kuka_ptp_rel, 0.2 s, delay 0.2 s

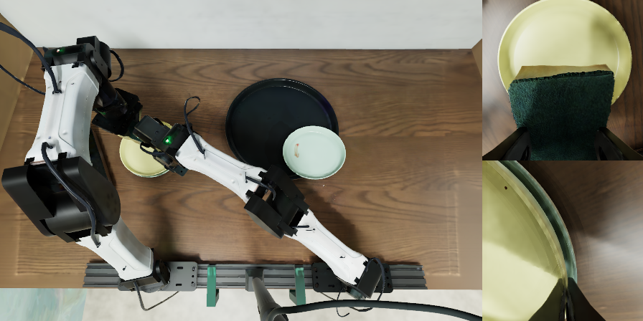R joints 56 152 137 -57 -2 89, 315 240 36, 14 27 -95, -51 -81 -30, 3. L joints 11 113 103 -81 1 -56, 365 324 167, -1 -1 -100, 92 -38 0, 41. Camera 63 36 787, 32 0 -95, 1 -100 0

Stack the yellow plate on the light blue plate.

R: PTP_REL {A1 0.00, A2 0.07, A3 0.16, A4 0.07, A5 0.00, A6 -0.01}
R: GRIP(21.6)
L: GRIP(31.1)
